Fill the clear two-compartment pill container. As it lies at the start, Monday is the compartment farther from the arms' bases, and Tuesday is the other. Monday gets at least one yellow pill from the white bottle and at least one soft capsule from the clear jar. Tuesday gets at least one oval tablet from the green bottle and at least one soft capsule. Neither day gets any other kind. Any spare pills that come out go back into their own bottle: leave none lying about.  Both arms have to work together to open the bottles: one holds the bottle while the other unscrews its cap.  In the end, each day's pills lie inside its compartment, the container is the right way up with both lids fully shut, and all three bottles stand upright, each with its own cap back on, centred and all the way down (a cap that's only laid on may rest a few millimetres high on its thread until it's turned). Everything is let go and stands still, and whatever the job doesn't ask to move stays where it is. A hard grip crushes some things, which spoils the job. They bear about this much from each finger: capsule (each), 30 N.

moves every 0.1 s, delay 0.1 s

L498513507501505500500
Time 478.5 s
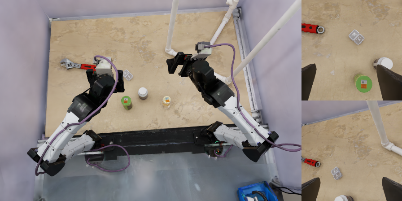C575 R531720361461536585587544521087 L459730343505554584600497495087

L496526515502510500500
L495534520503514500500
L499530525505517498500
L507523528508521496500
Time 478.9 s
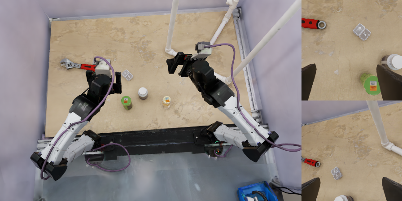C575 R531720361461536585587544521087 L455744346509559581600498491087

L509520529510522496500
L509520530510523497500
L509519531511524497500
L509519531511524497500
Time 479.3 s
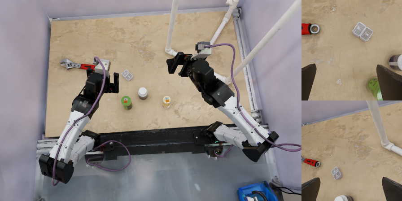C575 R531720361461536585587544521087 L453755352520558579598496479087

L508522531511524497500
L509522530512525497500
L509520530513524497500
L514521526513525498495
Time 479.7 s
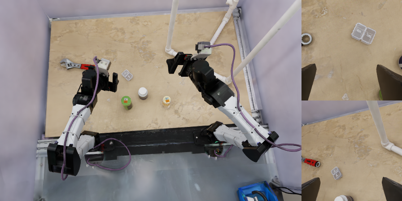C575 R531720361461536585587544521087 L452770360536557574592493461087

L518520522514525498495
L520518519514524498500
L516507515513518498500
L516501511513515498500
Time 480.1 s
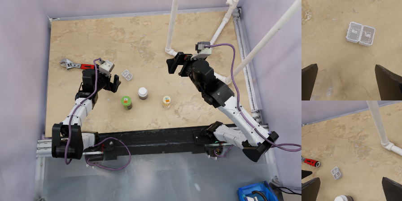C575 R531720361461536585587544521087 L455780363549554568584492446083

L517497508513513498500
L517502505510512498500
L516505503507511499500
L515503503507510499500
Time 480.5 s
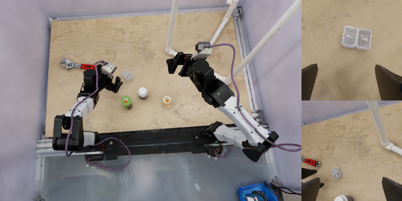C575 R531720361461536585587544521087 L458784365555550567579495439083

L514500502507510499500
L513500501507509499500
L512501501506508499500
L512502500505508499500
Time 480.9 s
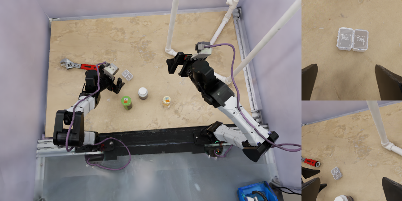C575 R531720361461536585587544521087 L460786365559548565576496435083

L512501501505508499500
L510499501505507499500
L508496500504506499500
L507495500504505499500
